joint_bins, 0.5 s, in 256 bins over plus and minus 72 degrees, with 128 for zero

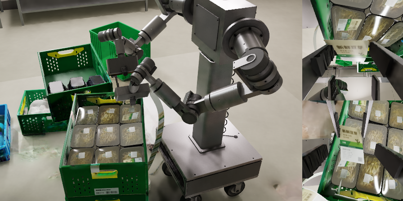R joints 149 -88 -110 -73 42 107 -37, 466 -13 935, 4 55 -83, 100 -8 0, 76. L joints 42 105 -76 -79 -27 110 -137, 468 45 892, -4 -60 -80, 100 -8 1, 53. Camera 869 1471 1905, -28 -77 -56, -94 34 0

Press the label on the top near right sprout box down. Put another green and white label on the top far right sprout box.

123 126 128 135 124 119 123 163 128 128 128 128 128 128 128 125
